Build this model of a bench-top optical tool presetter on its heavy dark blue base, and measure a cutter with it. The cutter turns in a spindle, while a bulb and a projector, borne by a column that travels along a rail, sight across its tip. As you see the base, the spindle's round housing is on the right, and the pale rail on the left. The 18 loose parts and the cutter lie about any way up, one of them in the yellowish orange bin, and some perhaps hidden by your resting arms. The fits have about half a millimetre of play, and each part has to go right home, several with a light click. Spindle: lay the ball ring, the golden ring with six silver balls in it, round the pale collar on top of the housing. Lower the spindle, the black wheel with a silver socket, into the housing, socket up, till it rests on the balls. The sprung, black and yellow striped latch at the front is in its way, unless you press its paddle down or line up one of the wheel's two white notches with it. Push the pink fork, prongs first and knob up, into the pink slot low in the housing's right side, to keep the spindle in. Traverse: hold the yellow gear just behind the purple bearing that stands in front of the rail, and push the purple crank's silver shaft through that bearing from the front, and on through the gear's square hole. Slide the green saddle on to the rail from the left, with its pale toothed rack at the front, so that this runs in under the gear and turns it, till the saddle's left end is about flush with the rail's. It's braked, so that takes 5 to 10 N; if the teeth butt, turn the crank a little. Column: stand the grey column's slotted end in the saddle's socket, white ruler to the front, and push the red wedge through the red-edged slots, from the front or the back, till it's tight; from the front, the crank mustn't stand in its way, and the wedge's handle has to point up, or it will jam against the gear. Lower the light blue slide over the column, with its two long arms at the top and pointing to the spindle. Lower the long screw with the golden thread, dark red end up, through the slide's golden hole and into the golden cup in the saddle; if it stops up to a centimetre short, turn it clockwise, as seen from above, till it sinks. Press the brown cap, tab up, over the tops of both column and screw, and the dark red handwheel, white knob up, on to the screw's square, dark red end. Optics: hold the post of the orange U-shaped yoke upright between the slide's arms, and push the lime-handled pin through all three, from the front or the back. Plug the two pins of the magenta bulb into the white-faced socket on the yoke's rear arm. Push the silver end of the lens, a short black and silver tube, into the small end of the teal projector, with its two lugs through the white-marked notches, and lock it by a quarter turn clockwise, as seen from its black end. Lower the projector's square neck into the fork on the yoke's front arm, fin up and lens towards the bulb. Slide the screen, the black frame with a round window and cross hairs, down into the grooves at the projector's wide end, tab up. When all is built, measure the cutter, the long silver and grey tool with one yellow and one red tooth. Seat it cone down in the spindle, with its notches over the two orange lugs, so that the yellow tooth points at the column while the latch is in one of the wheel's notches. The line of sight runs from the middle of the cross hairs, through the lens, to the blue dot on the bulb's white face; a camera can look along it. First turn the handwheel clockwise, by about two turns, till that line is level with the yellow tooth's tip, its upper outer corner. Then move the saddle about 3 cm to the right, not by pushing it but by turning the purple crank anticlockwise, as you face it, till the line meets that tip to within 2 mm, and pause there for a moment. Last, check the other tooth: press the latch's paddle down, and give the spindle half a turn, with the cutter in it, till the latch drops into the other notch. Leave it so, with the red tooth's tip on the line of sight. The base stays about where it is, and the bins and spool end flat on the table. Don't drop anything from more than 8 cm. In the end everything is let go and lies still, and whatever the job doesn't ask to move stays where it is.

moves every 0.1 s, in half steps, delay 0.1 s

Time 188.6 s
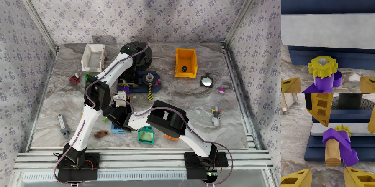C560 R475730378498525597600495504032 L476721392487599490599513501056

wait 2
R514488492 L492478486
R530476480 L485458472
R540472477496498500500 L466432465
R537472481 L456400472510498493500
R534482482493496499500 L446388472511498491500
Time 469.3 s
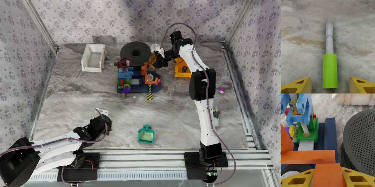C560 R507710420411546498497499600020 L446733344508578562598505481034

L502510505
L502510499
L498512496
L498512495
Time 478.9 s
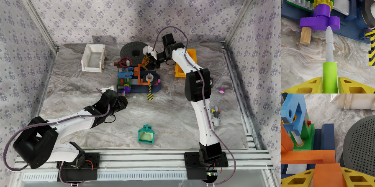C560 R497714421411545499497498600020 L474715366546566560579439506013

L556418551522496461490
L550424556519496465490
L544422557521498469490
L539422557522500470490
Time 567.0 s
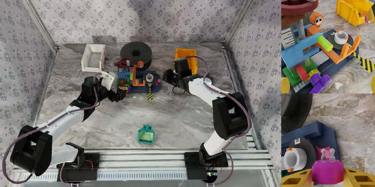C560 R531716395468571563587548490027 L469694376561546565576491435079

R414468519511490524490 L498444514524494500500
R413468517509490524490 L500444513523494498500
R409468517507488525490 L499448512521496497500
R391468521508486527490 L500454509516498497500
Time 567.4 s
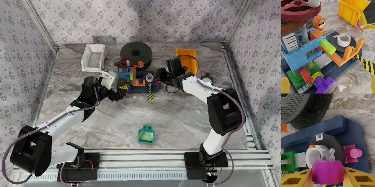C560 R519715398459568560583555494027 L468691377559543568577495436079

R412472514508488523490 L501468506512498497500
R417472511506490523490 L502482504506498499500
R424472512506490523490 L501496502
R422470516506490523490
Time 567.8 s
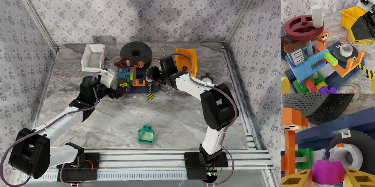C560 R508715399451566557579561498027 L468686378559538571578498437079

R430472510507490521490
R441478509506492519490 L499504498
R449482512507492516490 L499504498
R452484515507494515490 L499504498
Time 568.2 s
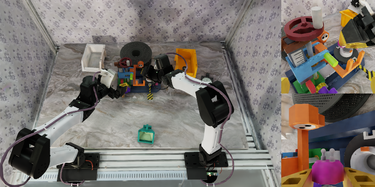C560 R502716401446564555576565500027 L468686378559538571578498437079

R457484513508494514490 L499504498
R465480514508496512490 L499504498
R470476516509496511490 L500504500
R474476521509498511490 L499504498
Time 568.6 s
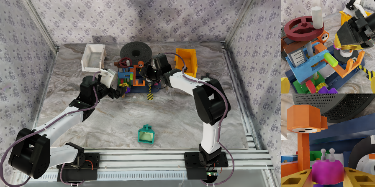C560 R500717402444563554575566501027 L468686378559538571578498437079

R477478522509498509490 L499504498
R480482518509498509490 L500504500
R482480515509498509490 L500504500
R484482507506498508490 L499504498
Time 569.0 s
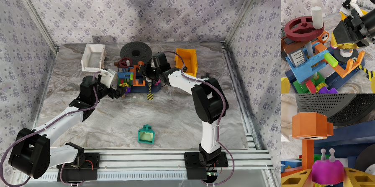C560 R498717404443562554575567501027 L468686378559538571578498437079

R482480508508498507490
R482480508508498507490 L500504500
R484482507508498507490
R488484508506500508490
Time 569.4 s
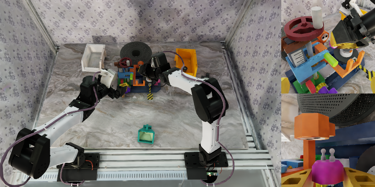C560 R498716404443561554574567502027 L468686378559538571578498437079

R492486506505500506490
R493492503
R496496502
hold
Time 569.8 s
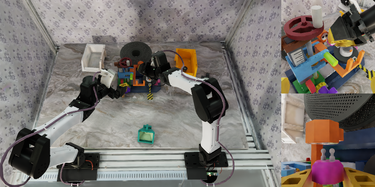C560 R497714406441558556572569504027 L468686378559539571578498437079

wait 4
R494502496497500499490
R487502495494500501490
R485500496494500501490
R488502492493500499490
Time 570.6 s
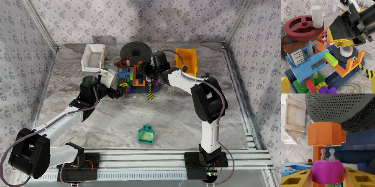C560 R495714407440557556571570503027 L468686378559539571578498437079

R495506489493498499490
R499510487492498497490
R500512487492500497490
R501512488494500496490
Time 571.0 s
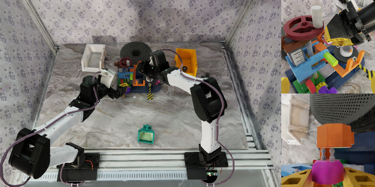C560 R495713407440557556570571504027 L468686378559539571578498437079

R501512488494500496490
R500510491496500495490
R502506495
hold
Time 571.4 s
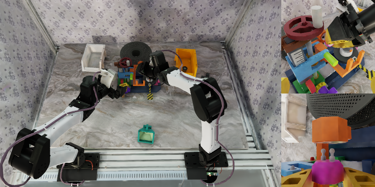C560 R494714405440559554571570502027 L468686378559539571578498437079

hold
R502498504
R502498504
R502496504
R502496504
R501496502
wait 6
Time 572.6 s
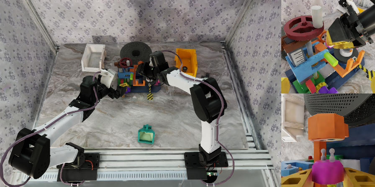C560 R495715405441560554572570501027 L468687378559539571578498437079

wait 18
R502498505
R505498511
R507496515
R508498512
R509506509
R509514505
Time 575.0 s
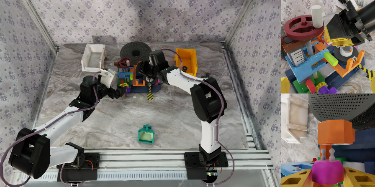C560 R494713406440558555571570502027 L468687378559539571578498437079

R509514505
R511514506
R511514506
R506514504
R506514504
R505514502
R504514500
R501512497
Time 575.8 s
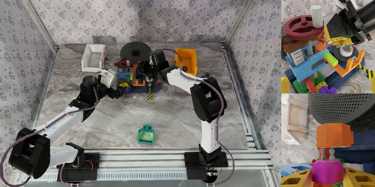C560 R495713407441559555571570502027 L468687378559539571578498437079

R500508496
R500504496
R500504496
R501504497
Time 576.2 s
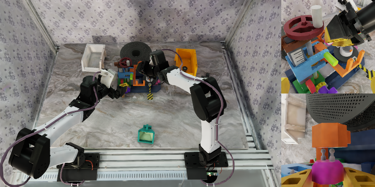C560 R495714406440559554571570502027 L468687378559539571578498437079

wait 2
R501502502
hold
R502502504
R501500506
R501498508
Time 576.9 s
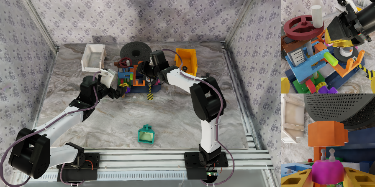C560 R495715406441560554572570502027 L468687378559539571578498437079

R500496509
R500494509
R498494510
R499494512
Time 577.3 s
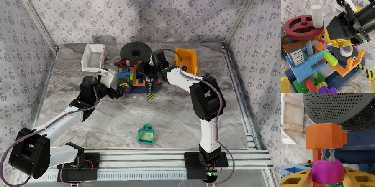C560 R495715407440560553572570502027 L468687378559539571578498437079

R500496513
R502496514
R503496516
R502496514
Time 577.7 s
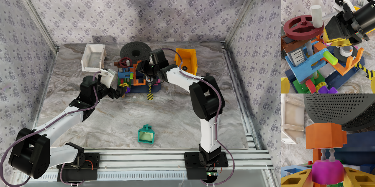C560 R495715408440560552571570502027 L468687378559539571578498437079

R504496514
R503496512
R503496512
R503496512
R503496512
R503496512
R504496509
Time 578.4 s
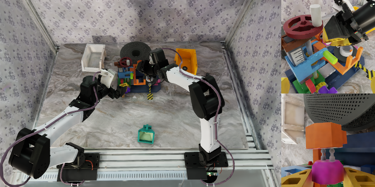C560 R495715408440560552571570502027 L468687378559539571578498437079

R503496507
R503494507
R503494507
R503494507
R503496507
R503496507
R503496507
R502496505
R502496505
R502494505
R504494505503498501490
R505494502502492499490
R503496501501492502490
R503498501499494503490
R498504496497496499490
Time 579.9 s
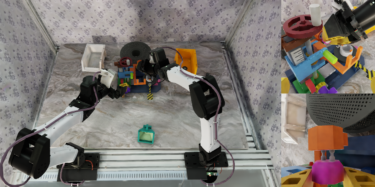C560 R495714409438559552571570505027 L468687378559539571578498437079

R496508495495496494490
R495504494497494497490
R496504491496494500490
R498504486496494502490
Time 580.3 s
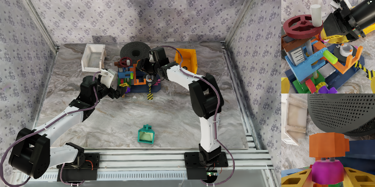C560 R495714410438559552571570506027 L468687378559539571578498437079

R498502486497494503490
R498502486497496499490
R497502484498498496490
R500504485497498497490
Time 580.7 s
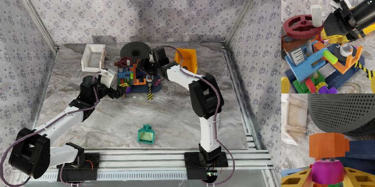C560 R495714410438559552571570506027 L468687378559539571578498437079

R500504487496498500490
R501506488
R501506488494498501490
R500506491
R500506491
R500506491
R500506491
R500506491
R500506491
R500506491
R499506492
R499504492
